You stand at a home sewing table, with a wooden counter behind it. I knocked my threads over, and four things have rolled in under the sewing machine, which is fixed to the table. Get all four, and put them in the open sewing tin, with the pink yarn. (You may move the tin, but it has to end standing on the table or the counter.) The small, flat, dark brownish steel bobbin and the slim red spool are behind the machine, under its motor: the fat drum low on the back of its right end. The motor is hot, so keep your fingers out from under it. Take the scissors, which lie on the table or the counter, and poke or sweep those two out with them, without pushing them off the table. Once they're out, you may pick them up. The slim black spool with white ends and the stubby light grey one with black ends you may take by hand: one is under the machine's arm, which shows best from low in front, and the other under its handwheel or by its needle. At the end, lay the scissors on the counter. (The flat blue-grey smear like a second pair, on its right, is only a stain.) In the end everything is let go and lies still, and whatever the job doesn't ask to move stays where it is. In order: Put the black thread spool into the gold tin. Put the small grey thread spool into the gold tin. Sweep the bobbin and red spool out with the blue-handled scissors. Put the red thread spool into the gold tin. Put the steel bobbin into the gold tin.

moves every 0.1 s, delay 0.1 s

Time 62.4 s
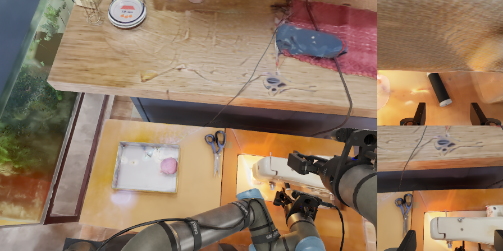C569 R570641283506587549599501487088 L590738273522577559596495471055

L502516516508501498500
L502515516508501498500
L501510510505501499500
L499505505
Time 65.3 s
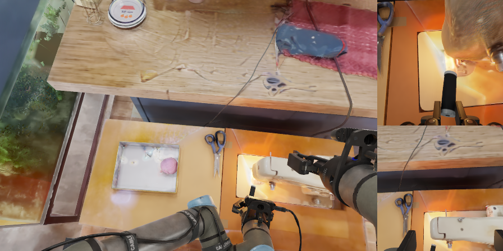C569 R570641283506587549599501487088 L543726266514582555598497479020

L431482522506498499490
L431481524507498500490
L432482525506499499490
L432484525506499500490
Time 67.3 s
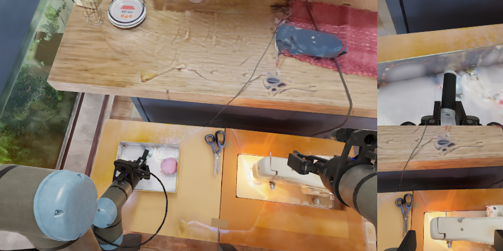C569 R570641283506587549599501487088 L445742304519571568596500473020

L500501500500500500516
L500501500500500500516
L500501499500500500516
L500501499500500500508
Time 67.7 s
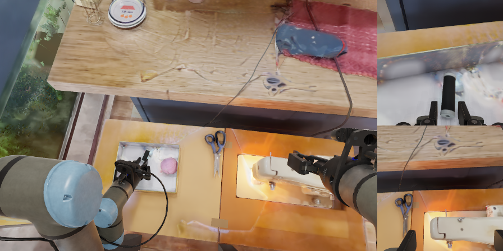C569 R570641283506587549599501487088 L445742304519570568596500473035

hold
hold
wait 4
R509509496502499500495 L500488500
R519518492505498499495 L500475500
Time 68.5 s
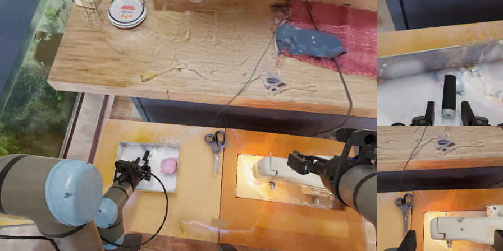C569 R571642283505587549599501487088 L445742304519571568596500473035

R535533485509497499485 L499454501
R543540481511496498489 L499443501
R550548478513496498480 L492437501499499500500
R550548478513495498489 L486439502499498501500
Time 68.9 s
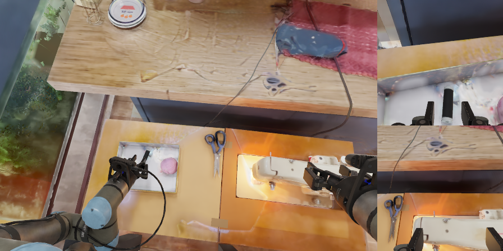C569 R585655277505580560600500492072 L444724304519571568596500474035

R551550477512496499482 L475441502497498501511
R552549477511497499491 L470443502497498501511
R552550477509499499487 L461442502496497501520
R552550478508499499494 L458443502495496501510
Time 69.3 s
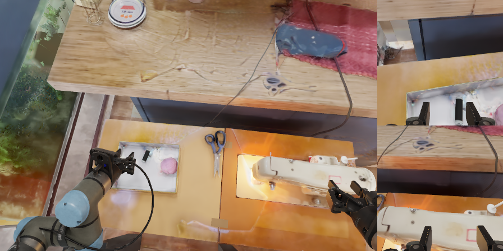C569 R604673269503570571600500496054 L434704304516575565597500476047

R551551478506500500492 L454442502494496501519
R552551478505501500500 L455442501494496501510
R552552478503502500500 L454442501495496501519
R552552479502502500500 L454442501495496501509
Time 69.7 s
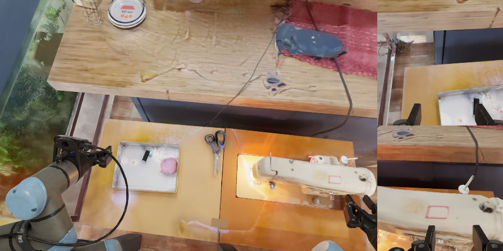C569 R623692261504565576600499495046 L417683305512580559598499482066

R550554483 L456445501495497501517
R550555487501500499500 L459448501495497501508
R546558497502496499500 L468460501496497501512
R544559503502492499500 L475469501497498501500
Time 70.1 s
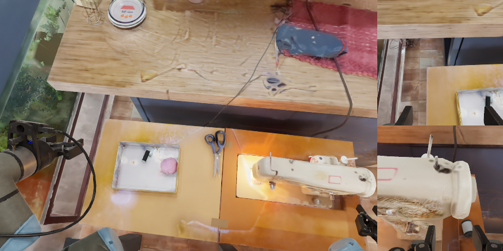C569 R641712255505564577600499495046 L402664305508584554599500486083

R534554513502489499500 L488485500
R527549518502489499500 L494493500
R512538522501492500500
R504530522500496500500
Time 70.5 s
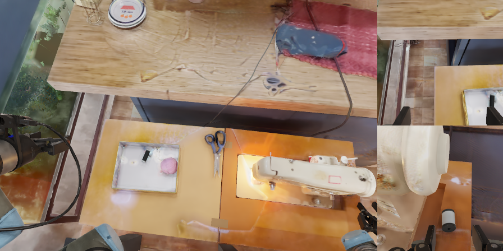C569 R651730261495562578600498508046 L399661305507584553599500486087

R498515514
R500507506
hold
hold
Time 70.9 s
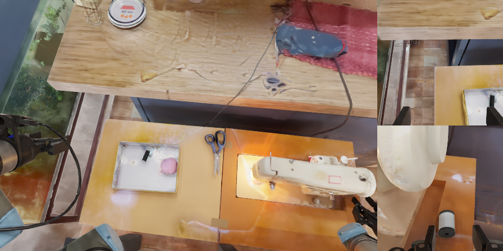C569 R651734265494562578600498509046 L399661305507584553599500486087

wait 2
R497506506
R493513513499500500500
R492518518
R494518517498499500500
R496516515
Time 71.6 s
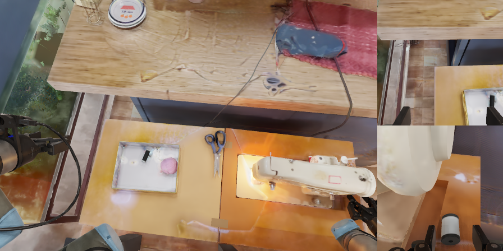C569 R649738269494563577600498509046 L399661305507584553599500486087

R497515515
R498510509
R499505504
R500500500500500500460
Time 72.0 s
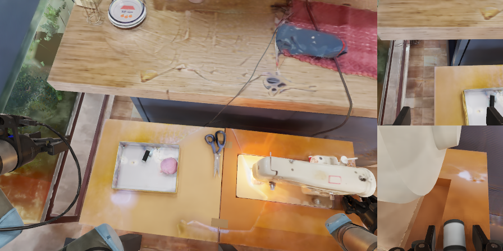C569 R648743273494564577600498510046 L399661305507584553599500486087

R500499500500500500460
R500500500500500500460
R500500501500500500470
R500500501500500500476
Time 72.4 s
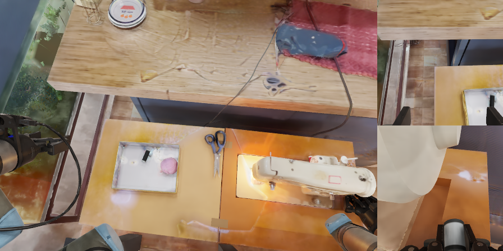C569 R648743273494564577600498510025 L399661305507584553599500486087

R500500500500500500476
R500500500500500500476
hold
R501490492
R502481485
R496467470496502499490
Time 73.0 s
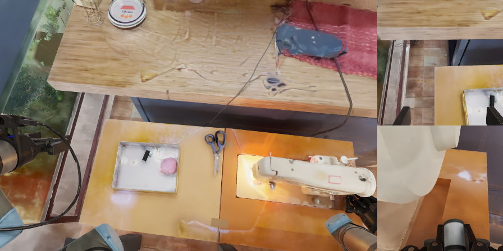C569 R649740271494564577600498510025 L399661305507584553599500486087

R489462461490503499490
R474457454482504498490
R464457454478504498490
R449459462478504498490
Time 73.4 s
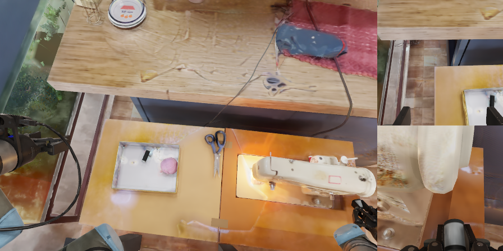C569 R641726256498577563600499506025 L399661305507584553599500486087

R444461469480504499490
R436467483485503499490
R433470491488502500490
R429478505494501500490
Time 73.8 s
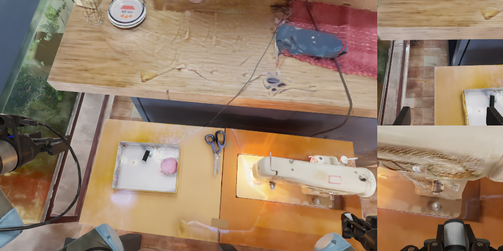C569 R618713248501589545600498502025 L399661305507584553599500486087

R428481512497500500490
R427486518
R428486519
R428488520
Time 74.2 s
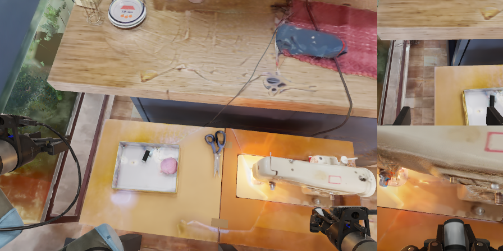C569 R595708253501590543600498502025 L399661305507584553599500486087

R428487520501499500490
R428487520
R428487520
R428487521
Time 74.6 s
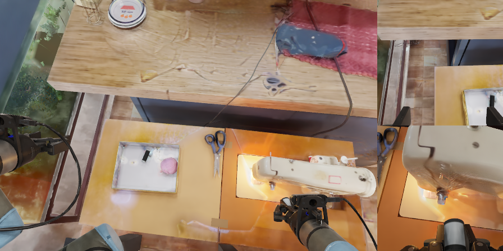C569 R566703261501590543600498503025 L399661305507584553599500486087

R428486521501499501490
R428486521
R428486520
R428487520
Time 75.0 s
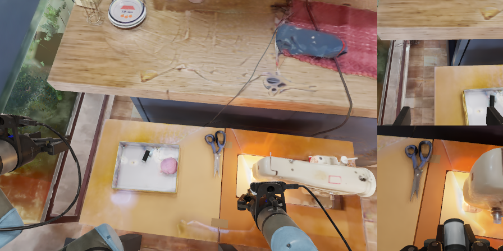C569 R539698269499590544600499503025 L399661305507584553599500486087

R428487520500499500490
R427492520
R427496520501499500490
R427506519503499500490
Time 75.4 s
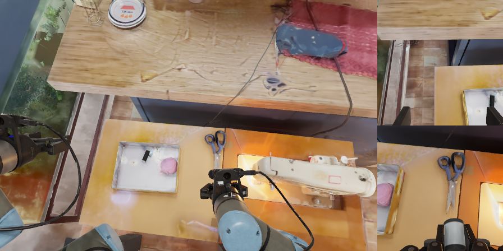C569 R513694277499590544600499504025 L399661305507584553599500486087

R428512519504498500490
R430523517504498501490
R432528516505498501490
R436537514506498501490
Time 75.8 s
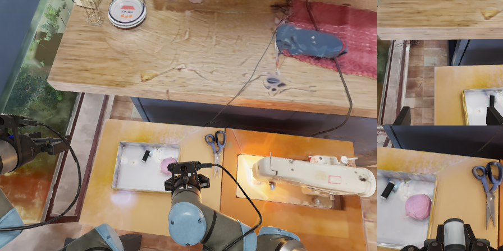C569 R487701283497587549600500507025 L399661305507584553599500486087

R439542514506498500490
R442547513506498501490
R443548512506498501490
R446547511506498501490
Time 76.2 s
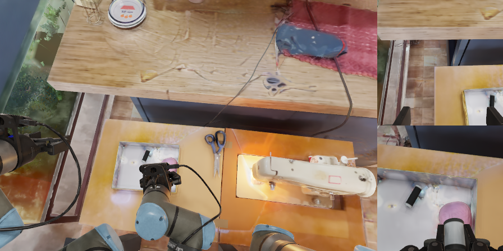C569 R465717288495583556600500509025 L399661305507584553599500486087

R449546510506498500490
R463543508504498501490
R476541505503499501490
R491536502
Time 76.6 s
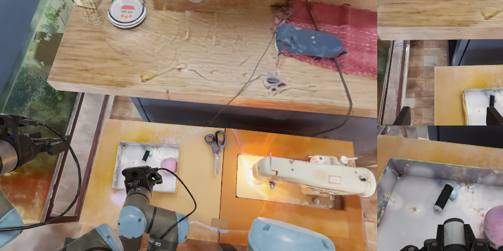C569 R451733292493580560599500512025 L399661305507584553599500486087

R497533500
R500519499
R500509500
R500500500500500500516
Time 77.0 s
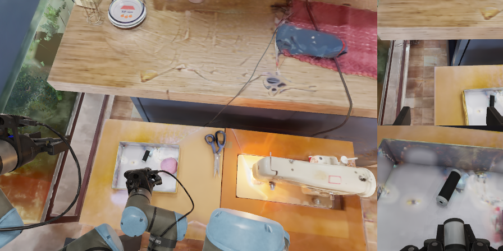C569 R450741292493579561599500511025 L399661305507584553599500486087

R500500500500500500516
R500500500500500500516
R500500500500500500510
hold
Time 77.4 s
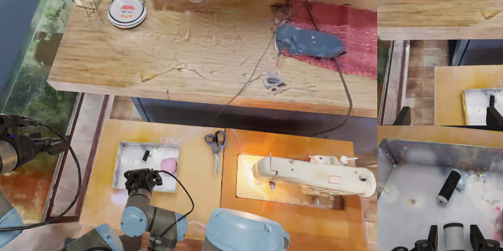C569 R450742292493579561599500511041 L399661305507584553599500486087

hold
R500485500
R501471500
R507462501495500499510
